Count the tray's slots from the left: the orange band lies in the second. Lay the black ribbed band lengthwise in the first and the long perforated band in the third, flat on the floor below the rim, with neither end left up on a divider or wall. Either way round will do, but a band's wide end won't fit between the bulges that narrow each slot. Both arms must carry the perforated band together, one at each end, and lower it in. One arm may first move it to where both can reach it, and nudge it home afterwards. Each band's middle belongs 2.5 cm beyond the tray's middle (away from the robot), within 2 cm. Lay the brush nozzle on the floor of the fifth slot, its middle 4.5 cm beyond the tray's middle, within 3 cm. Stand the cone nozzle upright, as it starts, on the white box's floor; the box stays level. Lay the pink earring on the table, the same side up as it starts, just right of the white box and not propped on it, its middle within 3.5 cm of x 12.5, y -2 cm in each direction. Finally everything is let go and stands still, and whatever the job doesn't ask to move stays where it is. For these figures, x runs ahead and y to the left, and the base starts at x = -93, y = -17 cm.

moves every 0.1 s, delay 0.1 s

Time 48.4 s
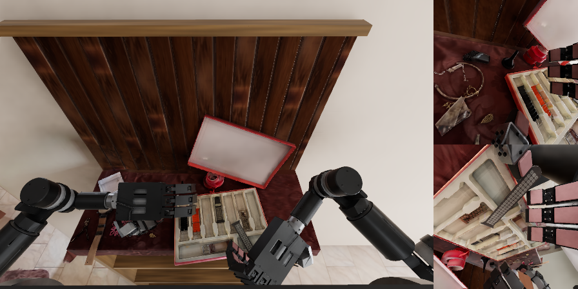C547 R531678296501590456400499496041e632642282 L461668330551573454428507431087e350641263 E500547

R500502500
R500501500501500499495
R500501500501500498495
R499500500501500499495
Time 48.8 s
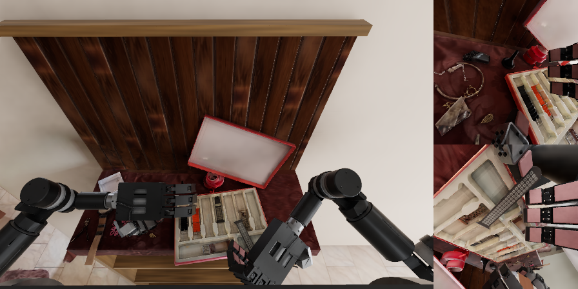C547 R531679296503591458400501496037e632642282 L461668330551573454428507431087e351641263 E500547

R499500500501500500495
R500498500501500499495 L506500499
R500496500500500499495 L511499499499501499500
R500491500501499500500 L524497498496503497495
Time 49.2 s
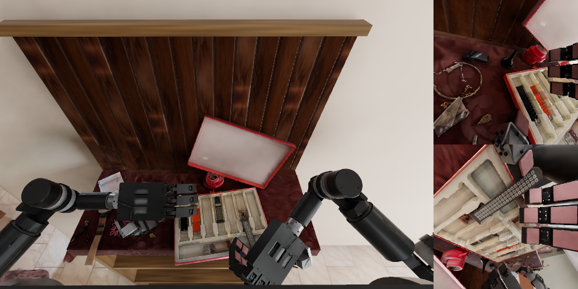C547 R531678296503591458400502496027e632641283 L463668329551572453428507431087e353642265 E500547

R500487500503499501500 L536496497495504496495
R499486500507498502500 L549495496494506496495
R499485499509497502500 L558494495492507495495
R499486499512495504500 L561493495492508496495
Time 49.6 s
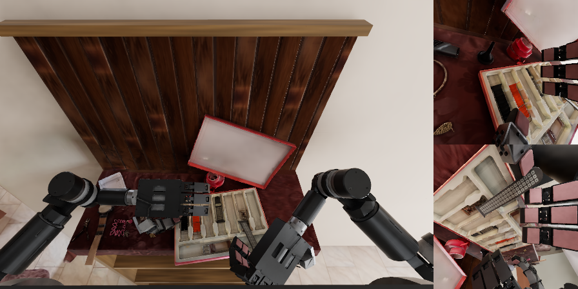C547 R531673296502593464400500494027e633641283 L479667328551565444424505436076e364643272 E500547

R499487499515494505500 L562493494492508497495
R499489498514495504500 L562493494492508498495
R499491498512496503500 L562493494492508500495
R500494499508497502500e507497503 L555494495494507502495
